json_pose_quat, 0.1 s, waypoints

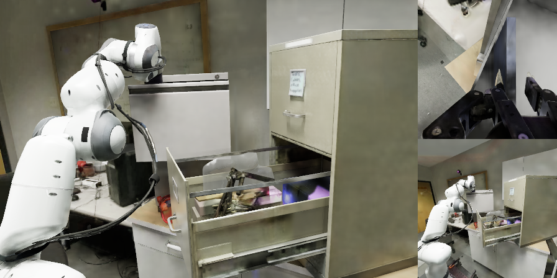R 705 285 558, 40 34 -85, 77 -62 11, 32. Camera -173 -556 680, 81 54 -23, 54 -84 -5
{"arm": {"position": [0.705, 0.285, 0.558], "rotation": [0.067, -0.861, -0.429, -0.266], "gripper": 0.032}}

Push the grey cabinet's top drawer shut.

{"arm": {"position": [0.702, 0.270, 0.559], "rotation": [0.056, -0.869, -0.416, -0.261]}}
